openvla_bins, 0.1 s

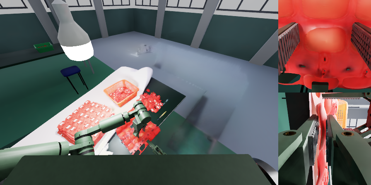R 72 378 709, -69 -51 51, 0 -71 -71, 8. L 14 328 751, 5 75 66, 69 -51 52, 60. Base. Camera 781, 1 -71 -70

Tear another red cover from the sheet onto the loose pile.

128 125 124 128 128 128 14 128 128 128 128 128 128 169 128 128 128
